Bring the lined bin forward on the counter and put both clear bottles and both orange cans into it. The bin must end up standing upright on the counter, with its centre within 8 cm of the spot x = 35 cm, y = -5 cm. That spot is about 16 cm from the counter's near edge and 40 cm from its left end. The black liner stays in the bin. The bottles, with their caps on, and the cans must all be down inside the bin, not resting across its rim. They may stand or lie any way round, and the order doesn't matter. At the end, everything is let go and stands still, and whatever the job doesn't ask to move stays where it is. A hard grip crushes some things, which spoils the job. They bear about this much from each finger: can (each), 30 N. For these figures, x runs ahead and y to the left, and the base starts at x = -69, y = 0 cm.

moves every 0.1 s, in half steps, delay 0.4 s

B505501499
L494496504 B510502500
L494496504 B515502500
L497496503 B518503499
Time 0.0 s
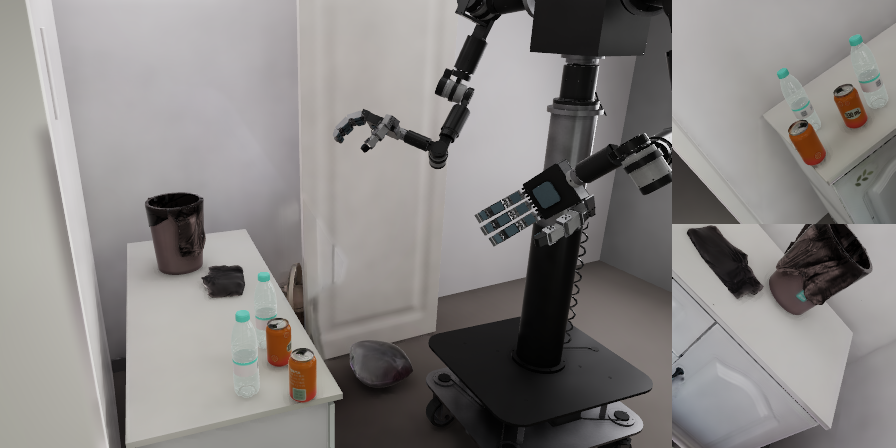C520 R521604749449577461552492415114e625563781 L603612543423531444442504581114e694562558 E500547

L497496503 B519503499
L497498503 B519503500
B519503500
B519503500
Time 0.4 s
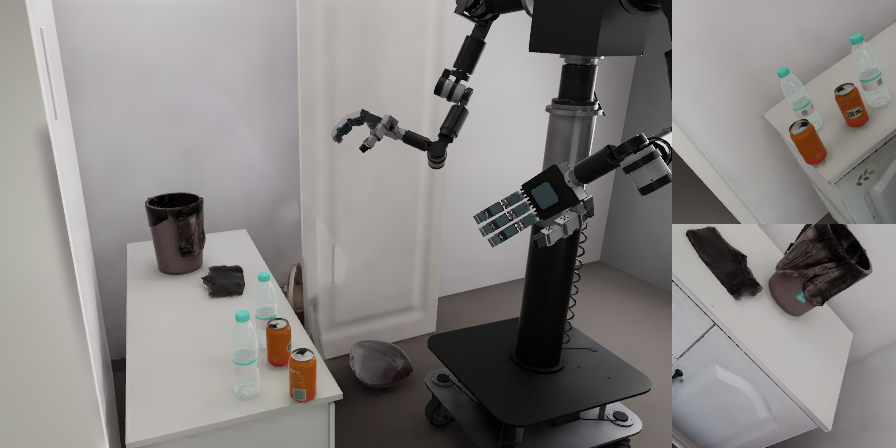C520 R520604748449577461552492415114e623563781 L602612542423531444442504581114e693562557 E500547

B519504499
B519504499
B519504500
B520503500
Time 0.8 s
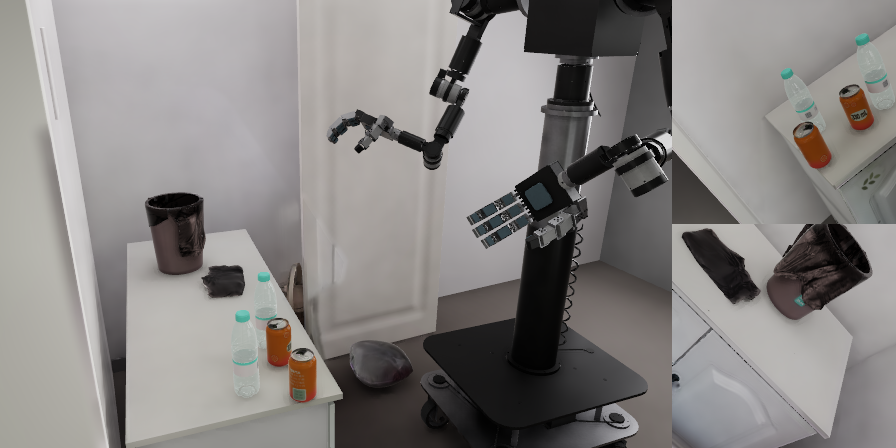C520 R515604746449577461552492415114e618563778 L596612540423531444442504581114e688562555 E500547

B520503499
B520503499
B519504500
B519504500
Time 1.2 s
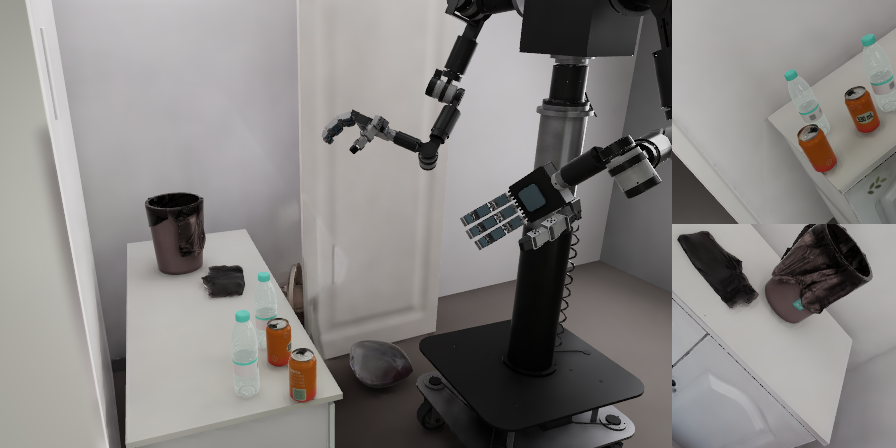C520 R511604744449577461552492415114e614563776 L592612538423531444442504581114e684562553 E500547

B519504499
B519503499
B520503500
B520503500
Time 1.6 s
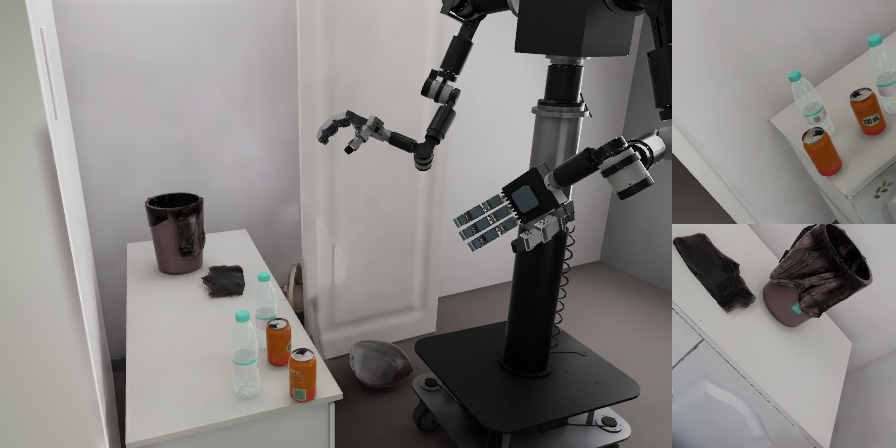C520 R506604741449577461552492415114e609563774 L587612535423531444442504581114e678562550 E500547

B520503499
B519504499
B519504500
B519504500
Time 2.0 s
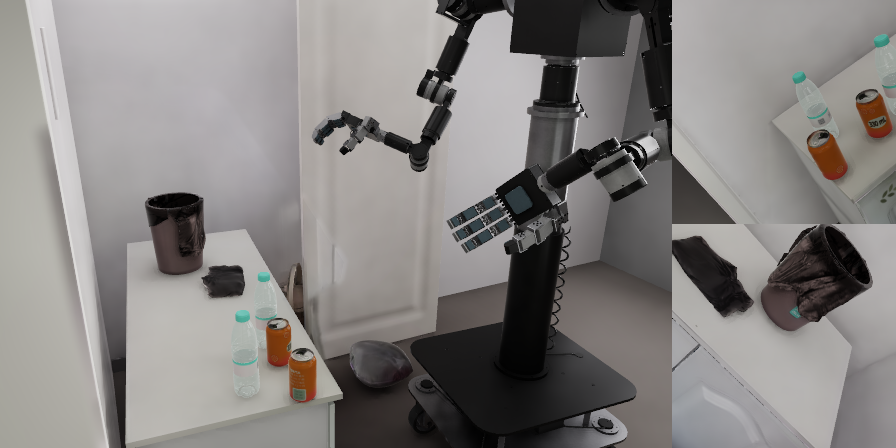C520 R501604739449577461552492415114e605563771 L582612533423531444442504581114e674562548 E500547

B519503499
B519503500
B519503500
B519503499
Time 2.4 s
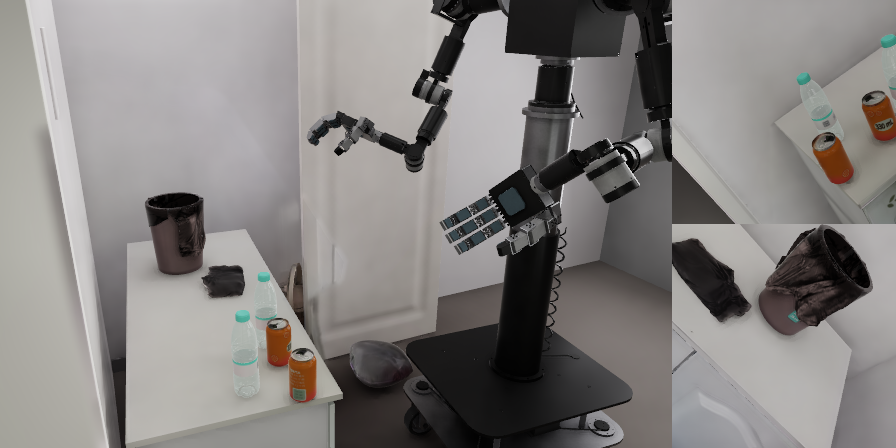C520 R497604737449577461552492415114e601563769 L578612531423531444442504581114e670562546 E500547

B519504499
B520504500
B520504500
B520503499
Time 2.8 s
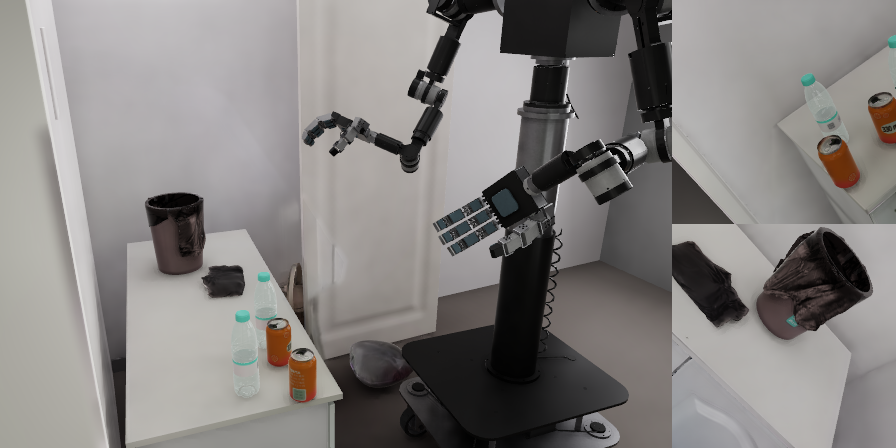C520 R492604735449577461552492415114e596563767 L573612529423531444442504581114e665562543 E500547

B520503499
B519503500
B519503500
B519504499
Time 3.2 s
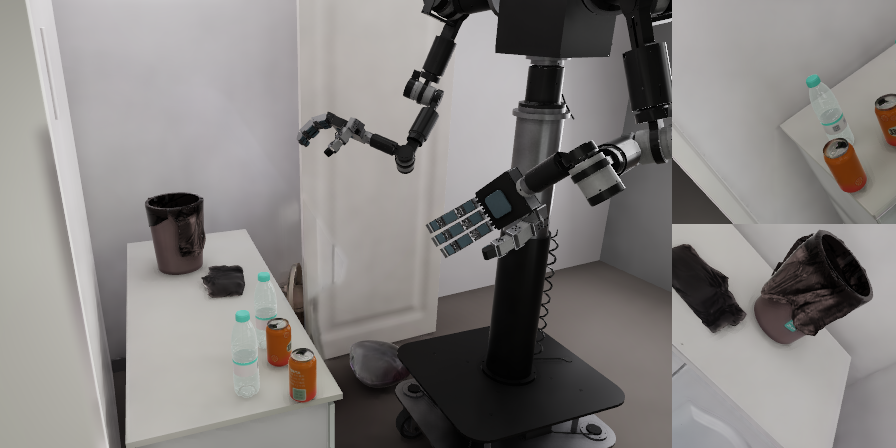C520 R488604733449577461552492415114e592563765 L569612527423531444442504581114e660562541 E500547

B519504499
B519504499
B519503500
B519503500
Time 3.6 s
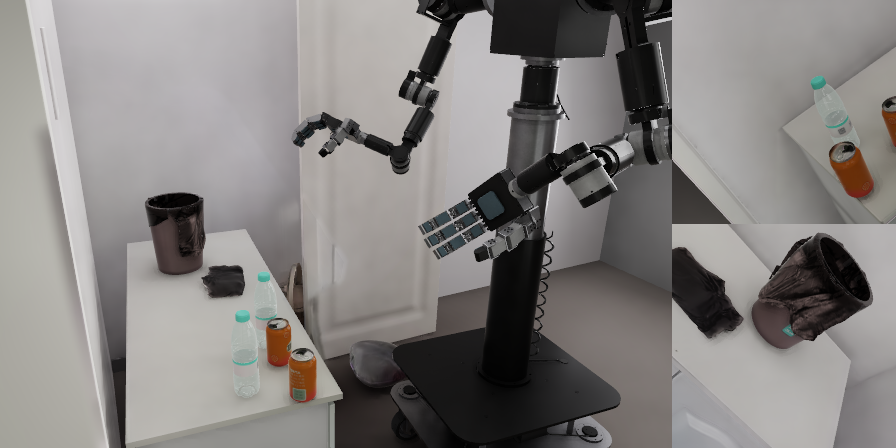C520 R483604730449577461552492415114e587563762 L564612524423531444442504581114e655562539 E500547

B519503499
B520503499
B520504500
B520504500
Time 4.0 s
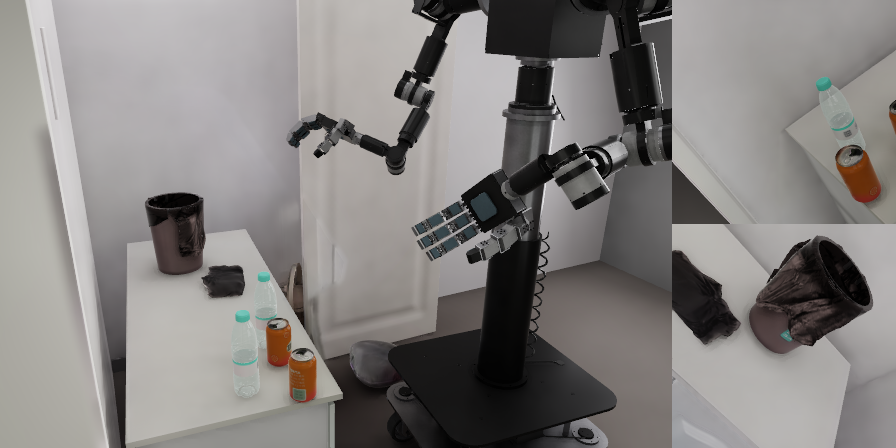C520 R478604728449577461552492415114e582563760 L559612522423531444442504581114e651562536 E500547

B520504500
B519503499
B519503499
B519503500
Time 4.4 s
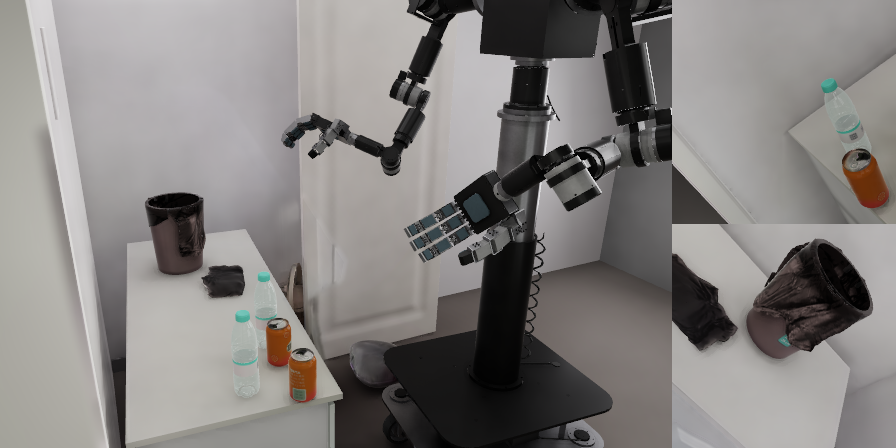C520 R474604726449577461552492415114e578563758 L554612520423531444442504581114e646562534 E500547

B519503499
B519504499
B519504500
B519504500
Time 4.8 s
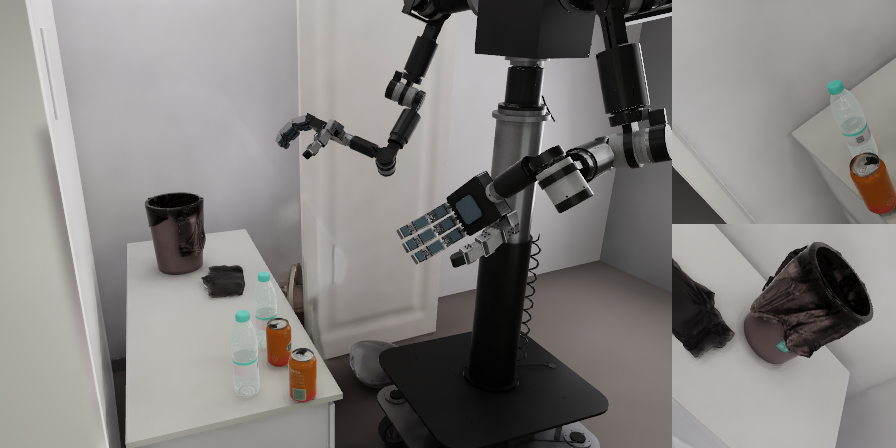C520 R469604724449577461552492415114e573563755 L550612517423531444442504581114e641562532 E500547

B520503500
B520503499
B520503499
B519503499
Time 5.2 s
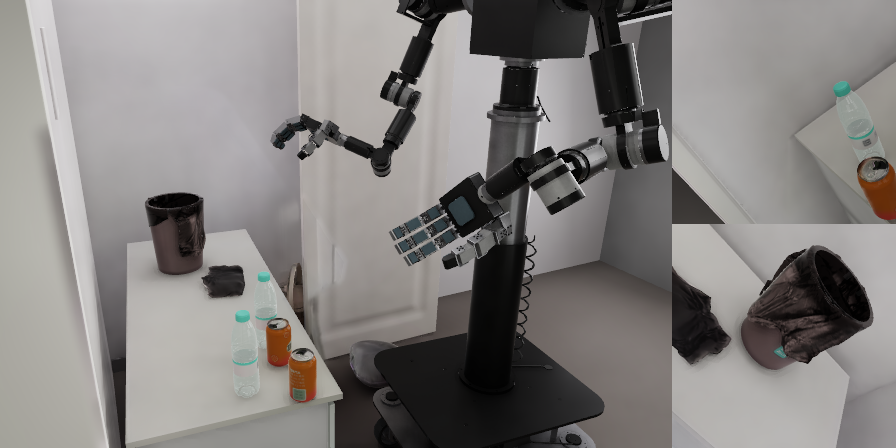C520 R465604722449577461552492415114e569563754 L546612515423531444442504581114e637562530 E500547

B519504500
B519504500
B519504499
B519503499
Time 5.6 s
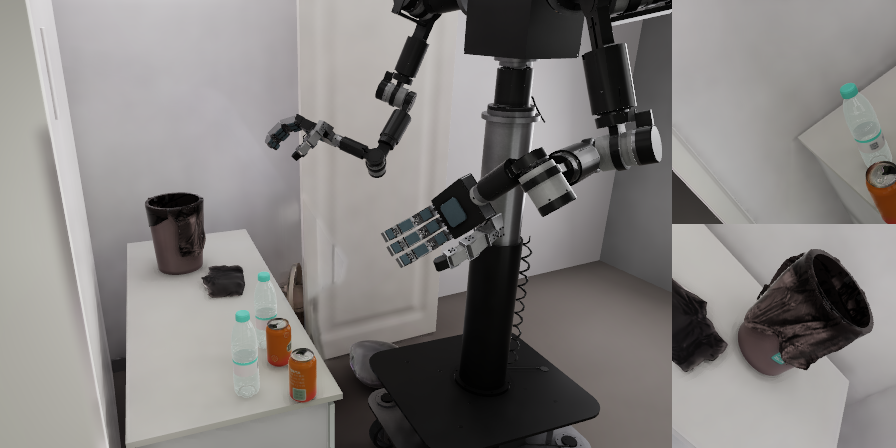C520 R461604720449577461552492415114e564563751 L541612513423531444442504582114e633562528 E500547

B519503500
B519503500
B520503500
B520504499
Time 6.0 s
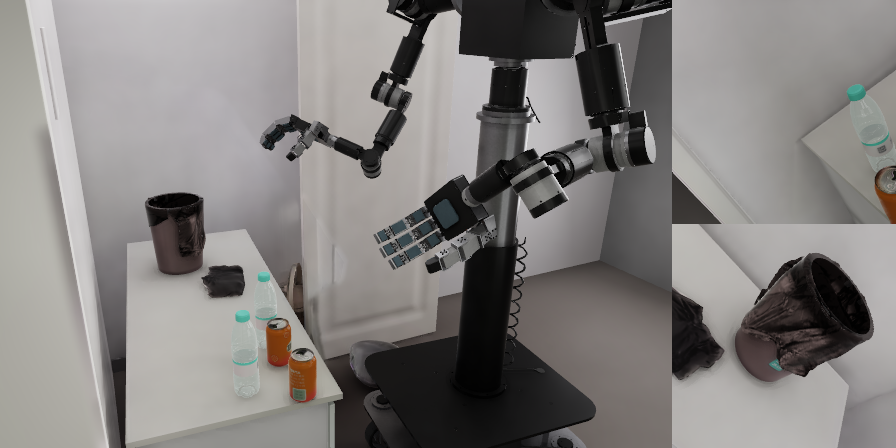C520 R456604717449577461552492415114e559563749 L536612511423531444442504582114e627562525 E500547

B520504499
B519504500
B519503500
B519503500
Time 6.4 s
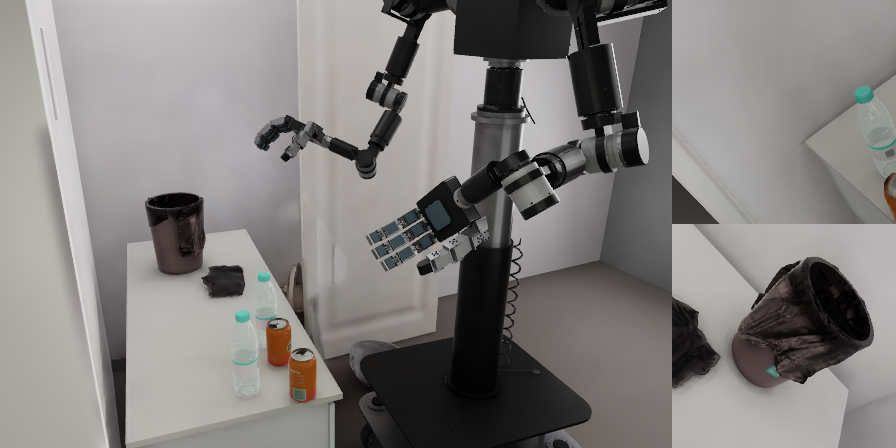C520 R452604715449577461552492415114e556563747 L532612509423531444442504582114e623562523 E500547

B519503499
B519503499
B520504499
B520504499
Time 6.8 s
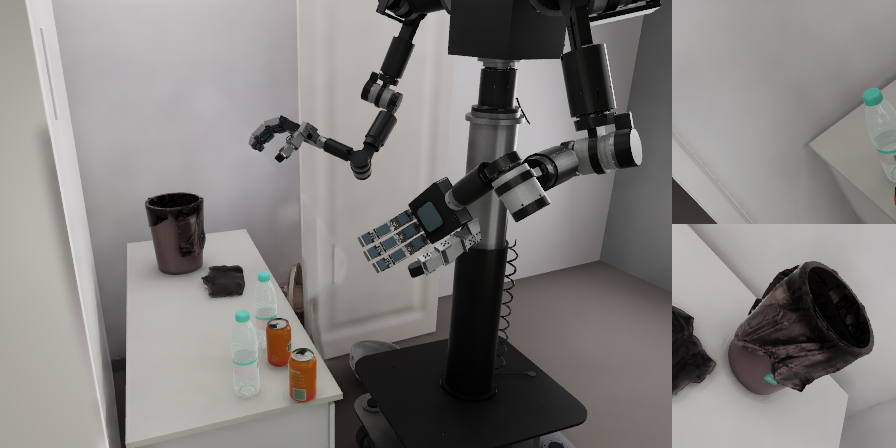C520 R447604713449577461552492415114e551563744 L527612506423531444442504582114e619562521 E500547

B520504500
B519504500
B519503500
B519503500
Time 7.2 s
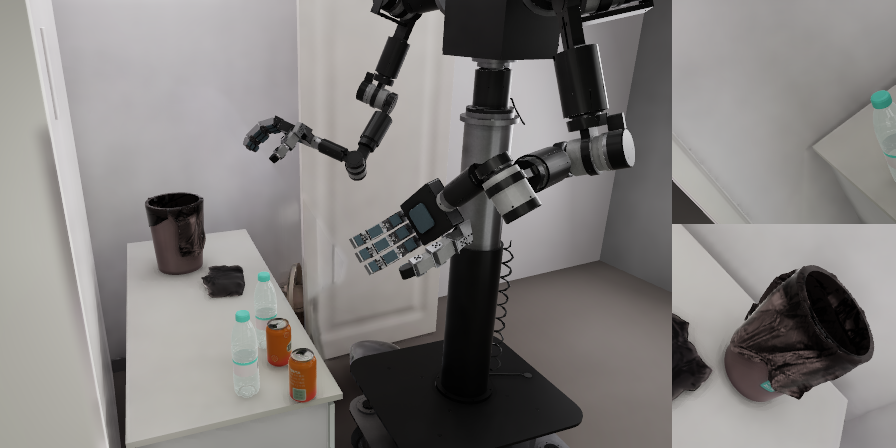C520 R442604711449577461551492415114e546563742 L522612504423531444442504582114e613562518 E500547

B519503499
B519503499
B519504500
B519504500
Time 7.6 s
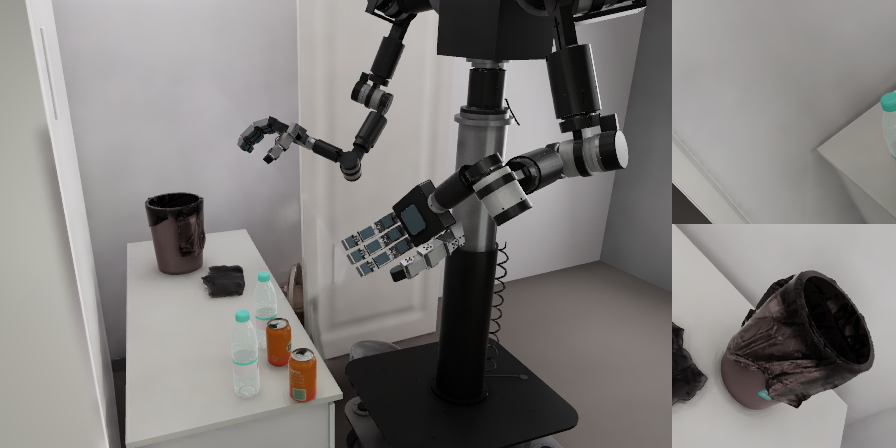C520 R437604708449577461551492415114e541563740 L517612502423531444442504582114e609562516 E500547

B520504499
B520503499
B520503499
B519503500
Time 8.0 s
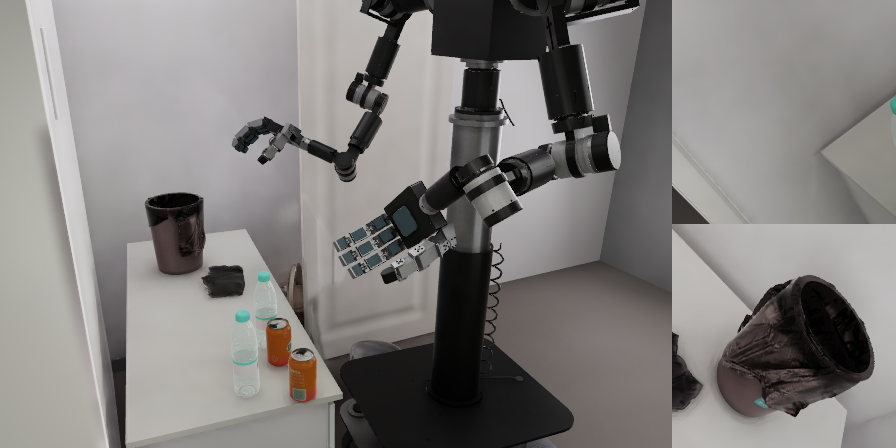C520 R433604707448577461551492415114e537563738 L513612500423531444442504582114e605562514 E500547

B519503500
B519504500
B519504499
B519504499
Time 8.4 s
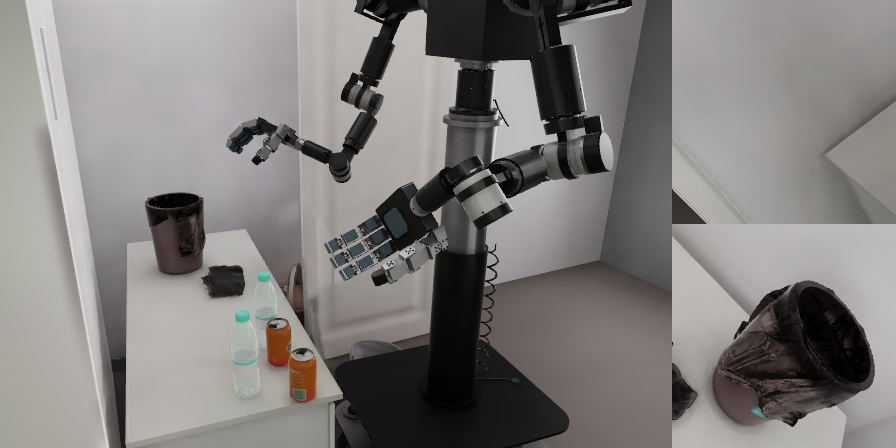C520 R428604704448577461551492415114e532563735 L508612497423531444442504582114e599562511 E500547

B520503500
B520503500
B520503500
B519503499
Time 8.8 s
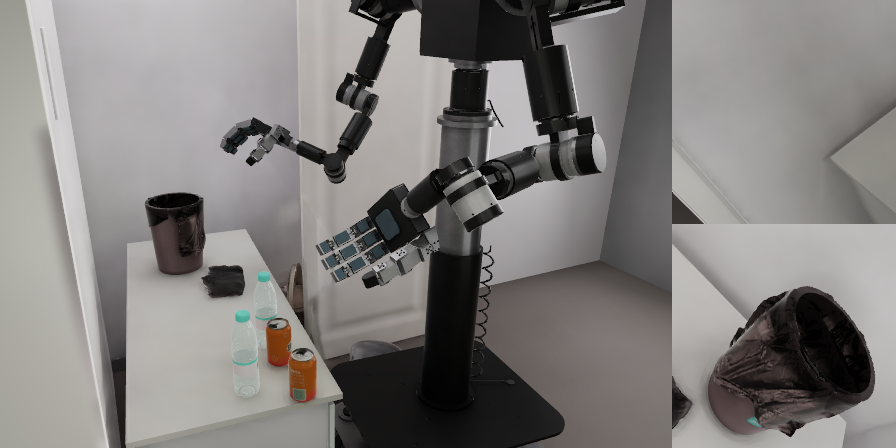C520 R424604702448577462551492415114e528563733 L504612495423531444443504582114e595562509 E500547

B519504499
B519504500
B514503500
B510502500
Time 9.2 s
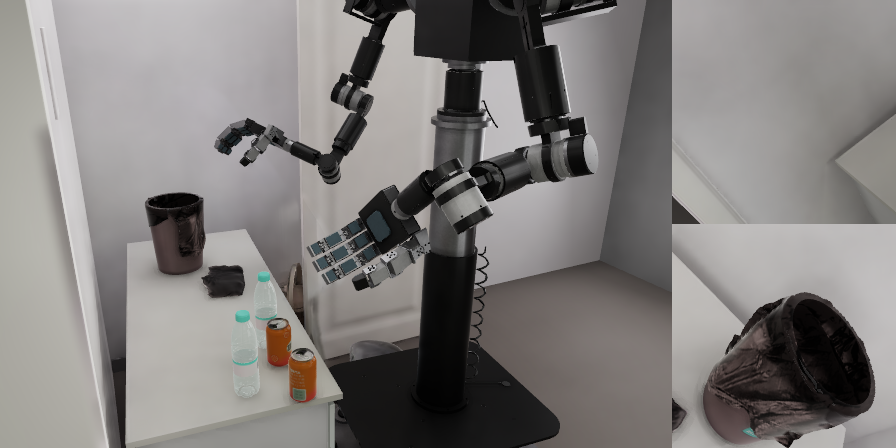C520 R419604700448577462551492415114e523563731 L499612493423531444443504582114e590562507 E500547

B505501500
hold
hold
hold
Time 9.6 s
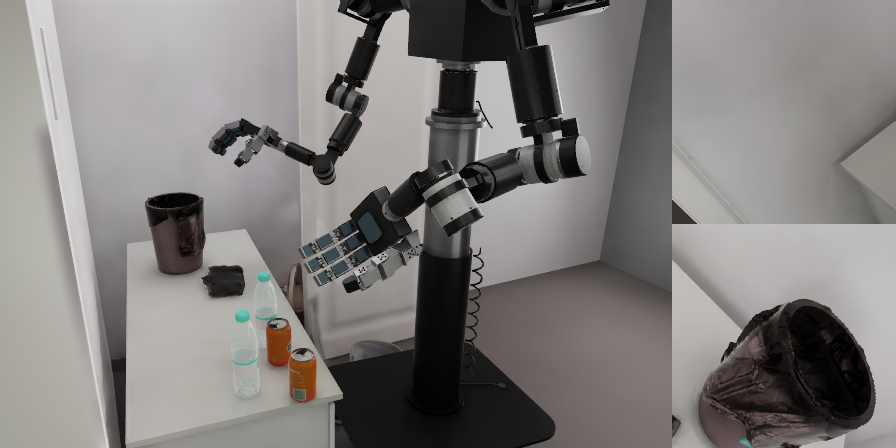C520 R415604698448577462551492415114e520563729 L495612491423531444443504582114e587562505 E500547

R495478503505496504500 L489482528509490497500
R488454505511492506500 L476466555516480495500
R483436507514490509494 L463454576523476495491
R482428511516488509494 L458446589527472494491
R481424513516488509500 L454442595527468494496
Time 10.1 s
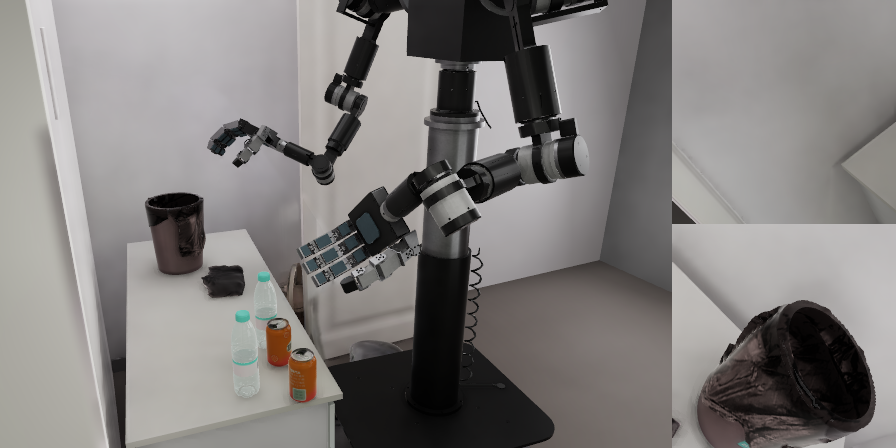C520 R415603698448577462552492415114e519563730 L494611491424532443441503581114e585562507 E500547

R481420513517486512500 L453442598528468492494
R482420511517486512494 L453438600530468493496
R479420512518486510493 L453438600530466493494
R479420512518486510500 L453440600530466491496
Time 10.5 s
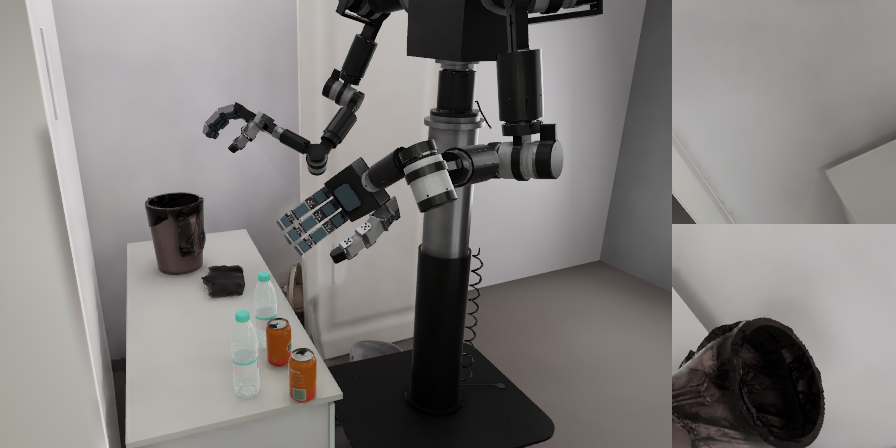C520 R411589699446577466558505419109e516561742 L487602508438546436426494567102e579563521 E500547

R479420512519486513500 L453440600530468493494
R482420511519488513494 L454440595528468492496
R481420513518488510494 L456440597528466490494e502460572
R479420512518486510500 L456442595528466490496e511462564
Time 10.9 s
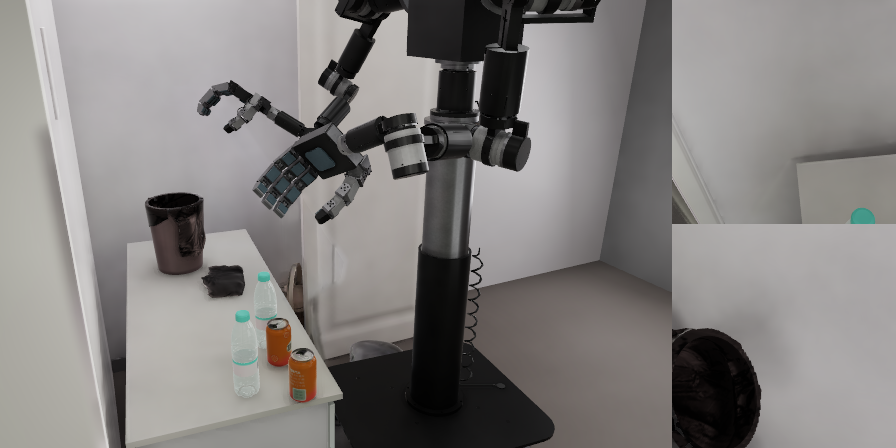C520 R407572701444577470565519427101e512555756 L477589529459564435411487544090e571557544 E500547

R479420512518486510500 L454440596527468494494
R479420512518488510493 L456442597530466493500
R479420512519488513493 L453440598530466493494e517498506
R482422511517486512500 L456444591526468492490e506502496
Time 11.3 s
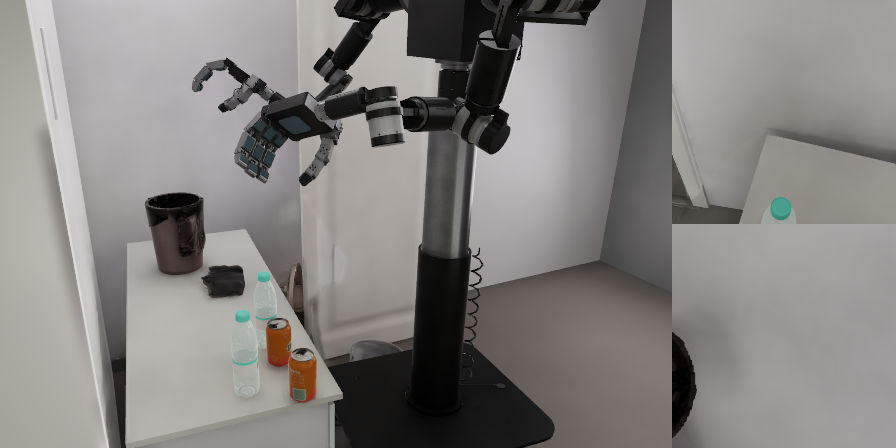C520 R403555703440576475570534437094e507546769 L468577550480580444402487517078e569548562 E500547

R482426511516488509500 L459450581524468491500
R484438510515490507496 L465454569518476495500
R487448508513492506495 L471460558514480496500e482494496
R492474504507496504500 L484480529507490498500e488502492
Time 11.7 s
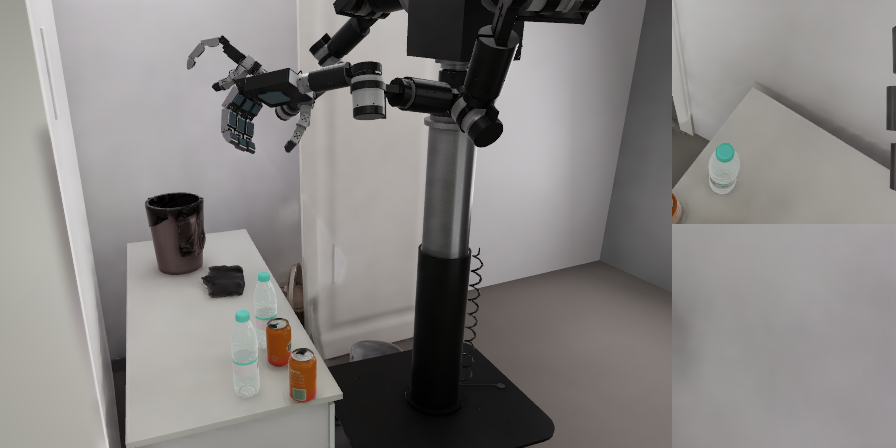C520 R398536706436574479572549451086e501533781 L457563574501593463401495486067e571543570 E500547

R497494501 L494496500
hold
hold
hold
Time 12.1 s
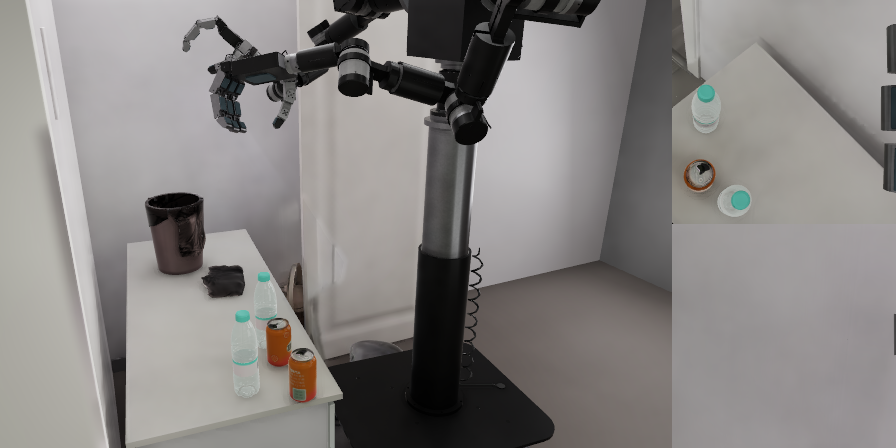C520 R395525708433572482572556459081e498524787 L451555587508597475404501472067e569541570 E500547

R500514500e500516500 L500514500e499512502
R500528500e500530500 L500528500e499526502
R500534500e497538501 L500536500e499538504
R500536500e497540503 L499538502e497542503
R500536500e497538501 L500536500e499538502
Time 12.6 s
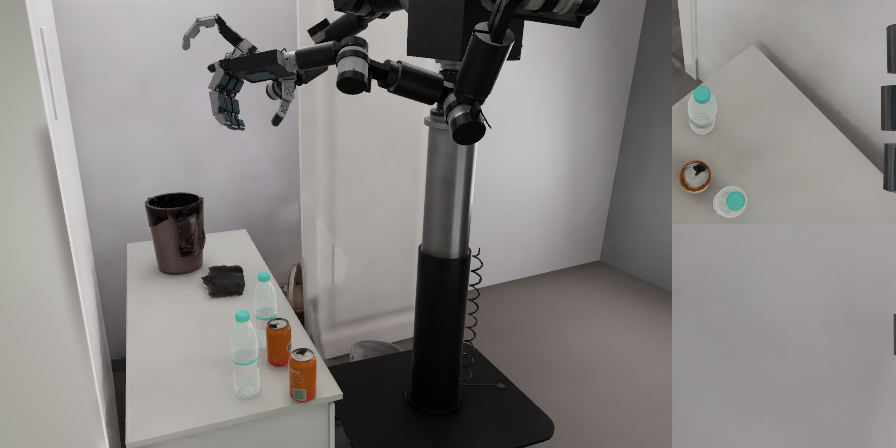C520 R395526707433572481572556460080e498525787 L451556586508597475404500472067e568542570 E500547

R500532500e497538503 L500532500e496540505
R500538500e497542503 L500536500e496544505
R500538500e497540501 L500536500e499540504
R500536500e498536499 L500536500e500536500
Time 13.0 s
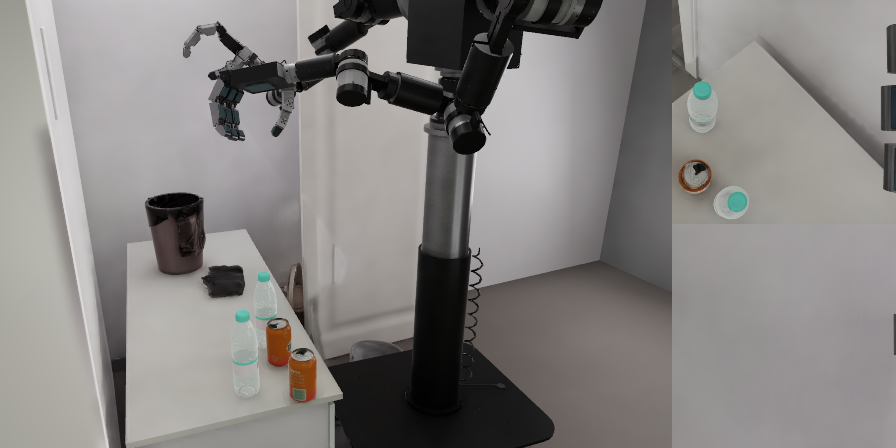C520 R395533708434572482572556460080e498531787 L451563586508597475404501471067e569548570 E500547

R500534500e497538503 L500536500e499540504
R500538500e499540504 L500538500e497542503
R500536500e499538502 L500536500e499538502
R500532500e497538503 L500532500e496540505
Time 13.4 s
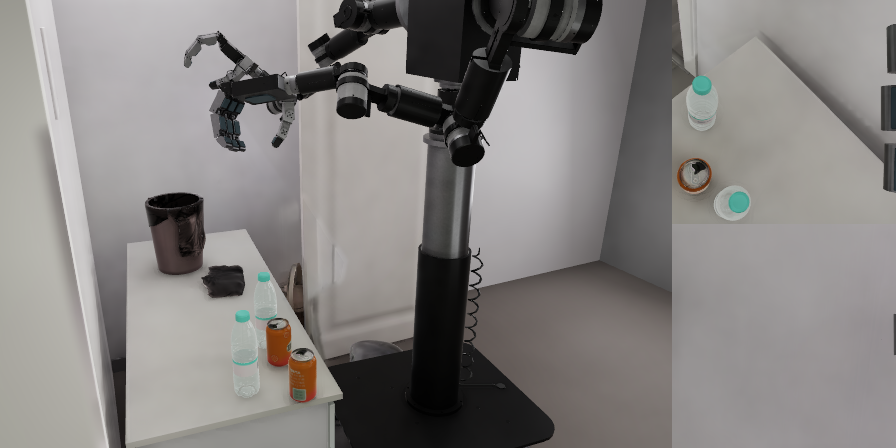C520 R395540708434573482572556460080e498538787 L451570586508597475404500472067e569555570 E500547

R500538500e497542503 L500536500e496542505
R500538500e497540501 L500536500e499540504
R500536500e500536500 L500536500e500538500
R500536500e500536500 L500536500e500536500
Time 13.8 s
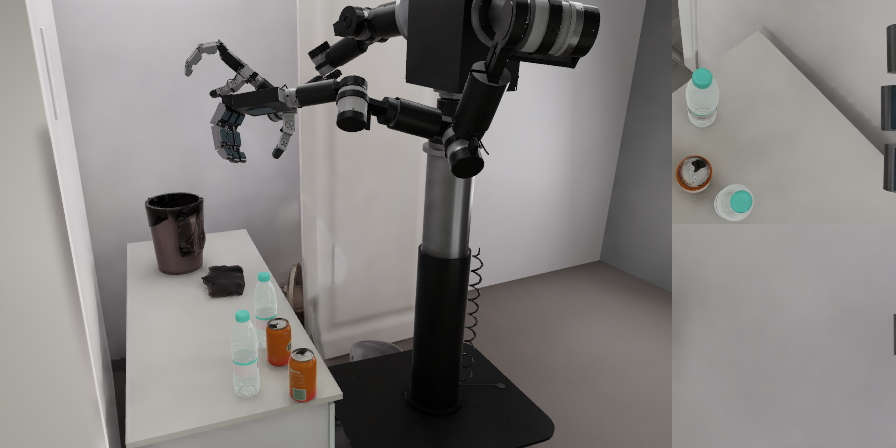C520 R395546707434572481572556460080e498544787 L451576586508596475404501472067e569561570 E500547

R500534500e497536501 L500534500e499538504
R500538500e497540503 L500538500e497542503
R500536500e500538500 L499536502e499538502
R500532500e499538504 L500532500e496538505
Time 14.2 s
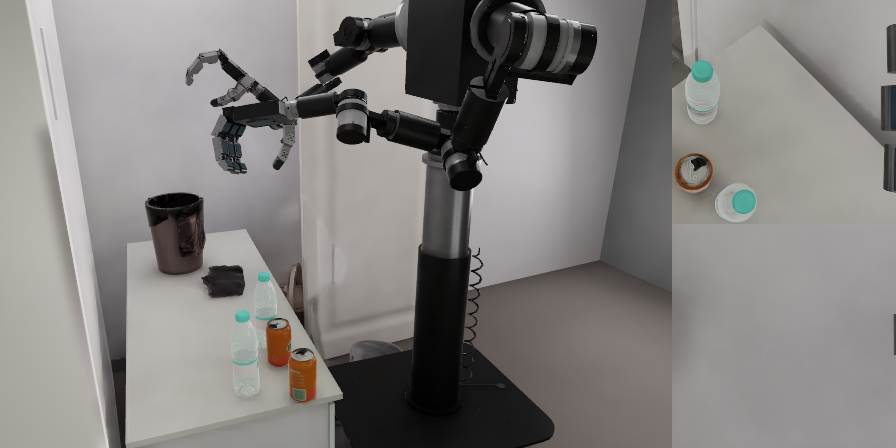C520 R396553707434572481572556460080e498551787 L451583586508596475404500472067e569568570 E500547

R500536500e497540503 L500536500e496542505
R500538500e497538501 L500536500e497540501
R500536500e500538500 L500536500e500538500
R500534500e499538504 L500534500e496538505
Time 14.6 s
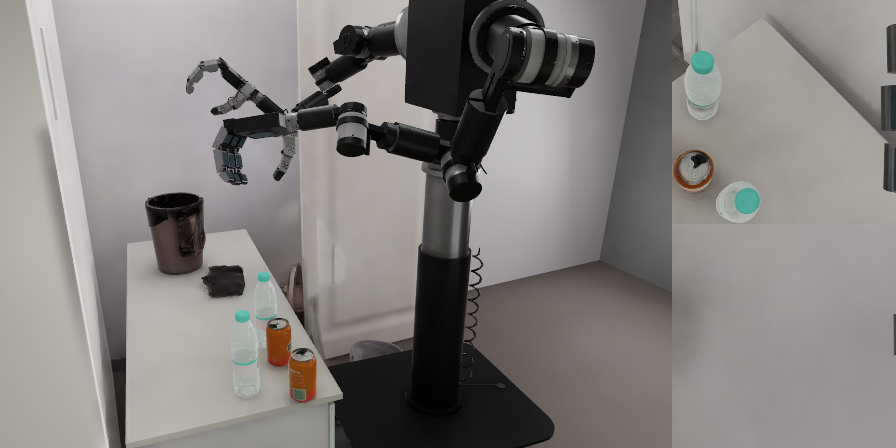C520 R395561707433572481572556459080e498558787 L451591586508596475404501472067e569576570 E500547

R500538500e497540503 L500538500e496542505
R500538500e497538501 L500536500e499540502
R500536500e500536500 L500536500e500536500
R500534500e499538502 L500532500e497538503
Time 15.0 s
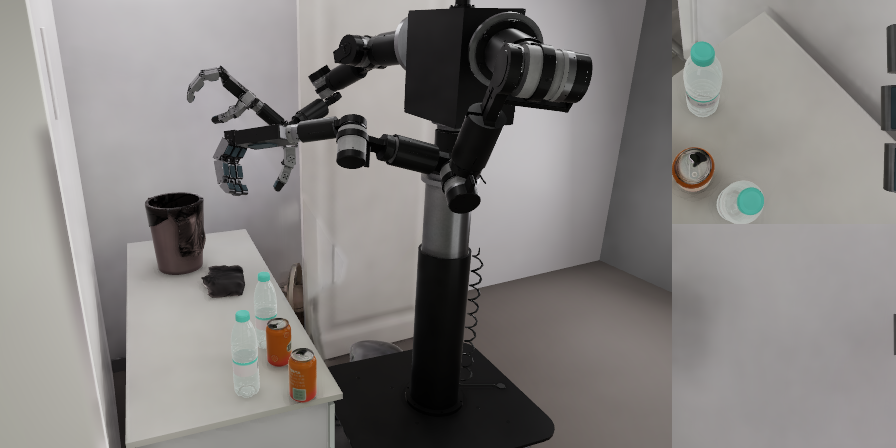C520 R395567708433572481572556460080e498565787 L451597586508596475404500472067e569582570 E500547

R500536500e499540504 L500536500e497542503
R500536500e499538502 L500536500e499538502
R500534500e497538503 L500534500e496540505
R500538500e497542503 L499538502e496542505
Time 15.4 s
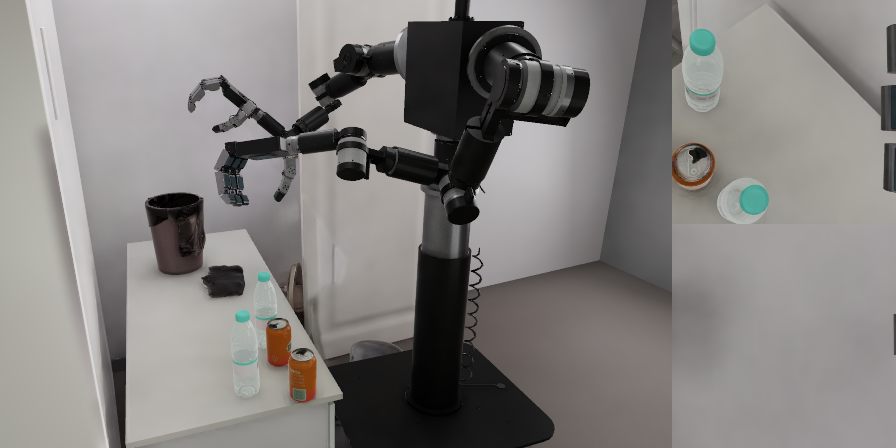C520 R395575707434572481572556460080e498572787 L451604586508596475404500472067e569589570 E500547

R499536502e497538501 L500536500e499540502
R500536500e500536500 L500536500e500538500
R500534500e497538503 L500534500e497540503
R500538500e497540503 L500538500e496542505
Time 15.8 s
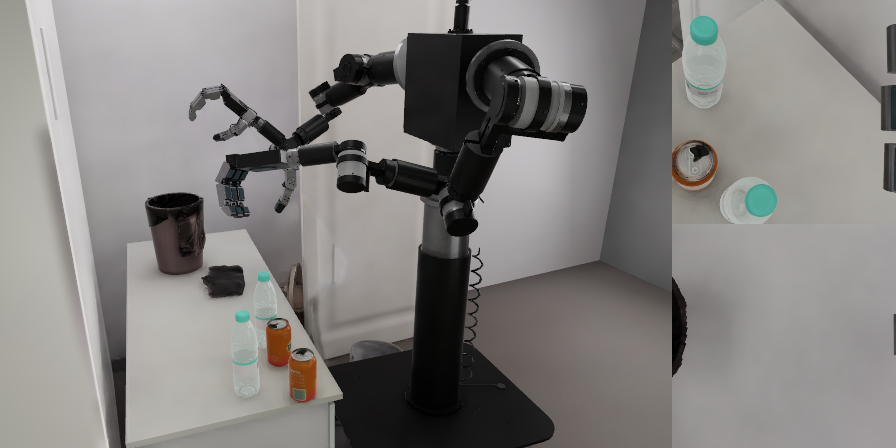C520 R396583707434573481572556460080e498580787 L451612586508596474404500472067e569597570 E500547

R500536500e499538502 L500536500e499538502
R499536502e500538500 L499534502e500536500
R500534500e497538503 L500534500e497538503
R500538500e497540503 L500538500e499542504
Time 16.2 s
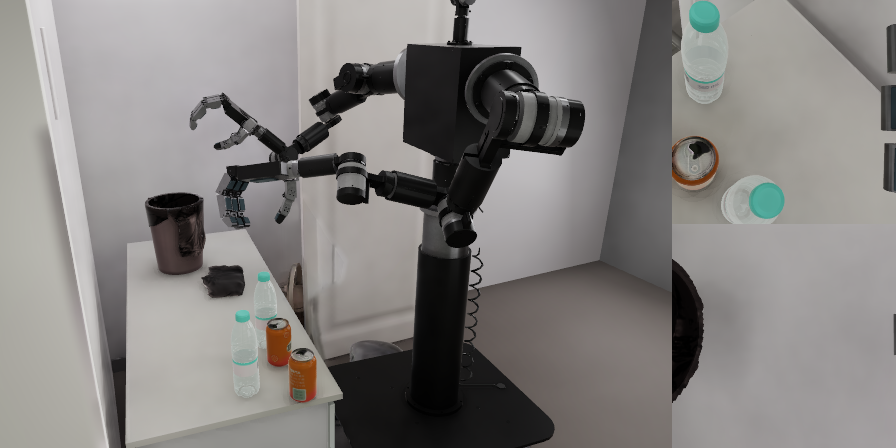C520 R396590707434573481573556460080e498587787 L451619586508596475404500472067e569605570 E500547

R500536500e499538502 L500536500e499538502
R500534500e497538503 L500532500e496538505
R500538500e497542503 L500538500e496542505
R500536500e499540502 L500536500e499540502
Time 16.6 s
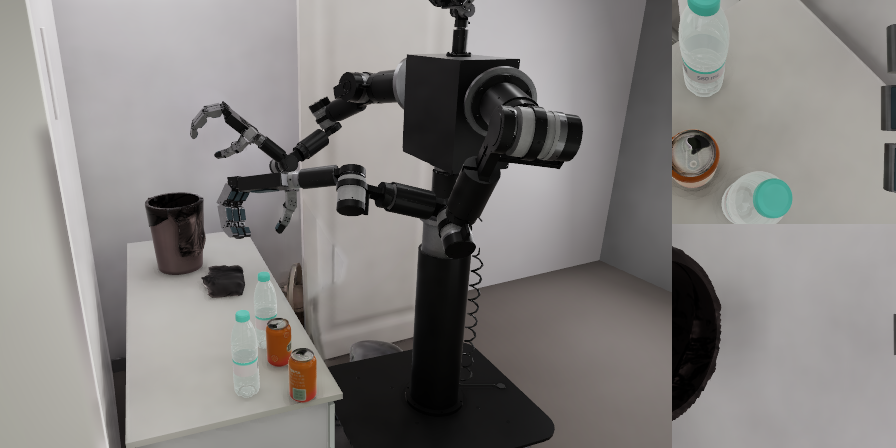C520 R396597707434573481573556460080e498594787 L451626586508596475404500472067e569612570 E500547

R500536500e500538500 L500536500e500538500
R500524500e497526503 L500522500e497528503
R500512500e497516503 L500512500e496518505
R499506502e497510503 L500506500e498510506
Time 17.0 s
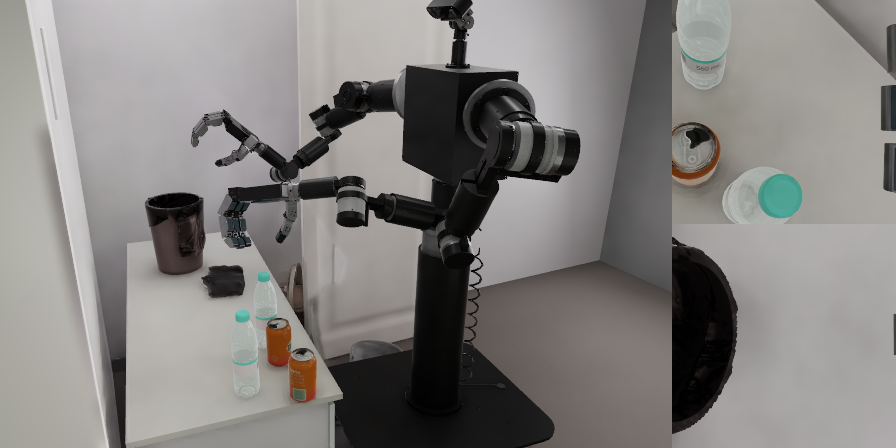C520 R396603707433572481572556460080e498600787 L451633586508597475404501472067e569618570 E500547

R500506500e497510503 L500506500e496512505
R500506500e497510503 L500506500e496514505
R500508500e499510502 L499508502e499510502
R500506500e500506500 L500506500e500506500
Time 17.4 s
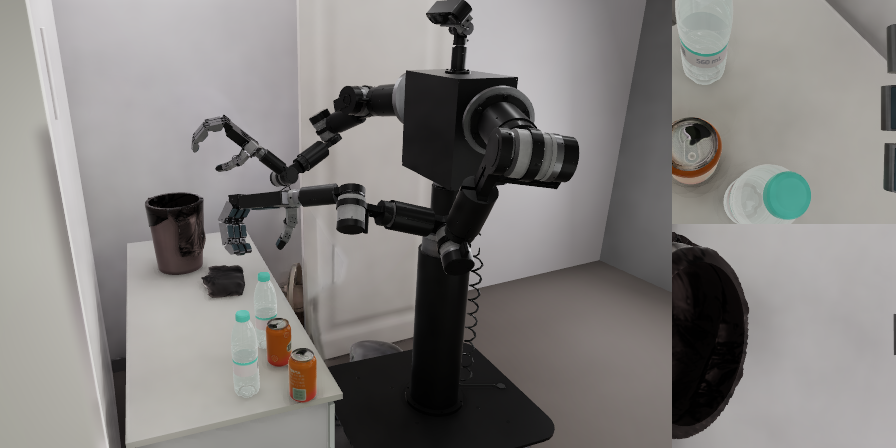C520 R396606707434573481573556460080e498604787 L451636586508597475404501472067e569621570 E500547

R500506500e498508499 L500506500e499508502
R500506500e497508501 L500504500e499508502
R500506500e497508501 L500506500e499510504
R500506500e497510501 L500506500e499510504
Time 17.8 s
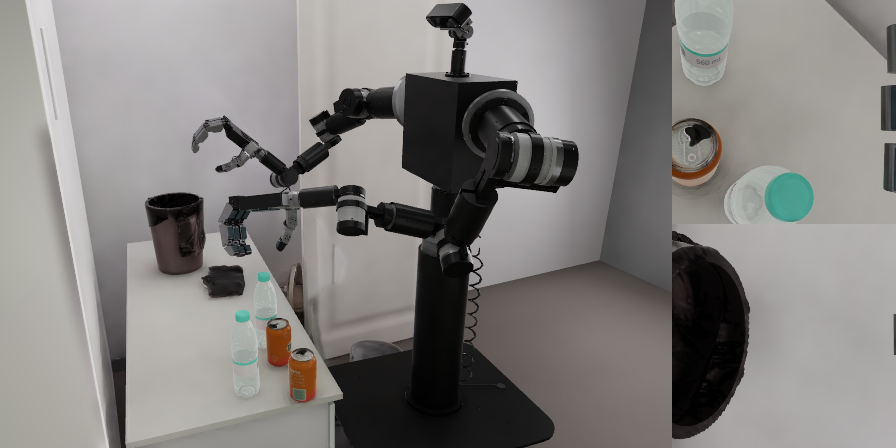C520 R396607707434572481572556460080e498605787 L451637586508596474404500472067e569623570 E500547

R500506500e497510503 L500506500e497512503
R500506500e497512503 L500506500e496514505
R500506500e496512505 L500506500e496514507
R499508502e497510501 L500510500e499510502
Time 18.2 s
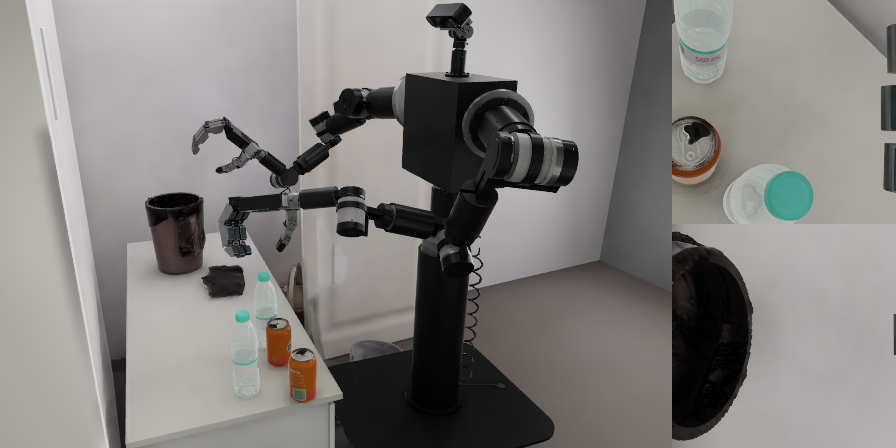C520 R396608707434573482573556460080e498606787 L451638586508596475404501472067e569623570 E500547

R499506502e500506500 L499506502e500506500
R500506500e500508500 L500506500e499508502
R501506498e497508501 L500506500e499508502
R500504500e497506501 L500504500e499508504
